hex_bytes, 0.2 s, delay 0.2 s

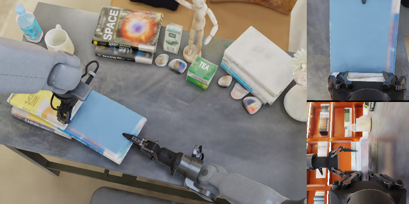R -88 1010 300, -89 0 46, 0 100 0, 15. L -245 989 378, -5 100 3, -46 0 -89, 87. Camera 1077, 0 92 38, 100 0 0

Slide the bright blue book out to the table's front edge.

8007EC731800800800FFF8047FE7FF80080080007C
